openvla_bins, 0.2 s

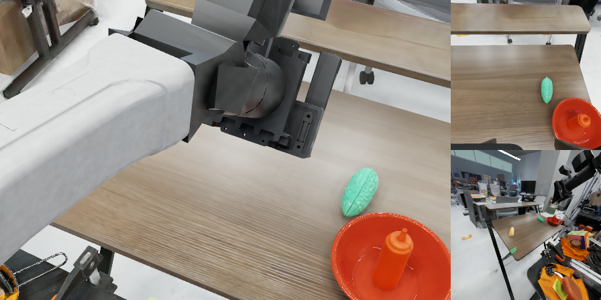R 49 -18 609, 37 -1 93, 88 32 -35, 73. Camera 698, 0 -66 -75

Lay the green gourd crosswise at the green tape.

157 134 168 124 131 124 253
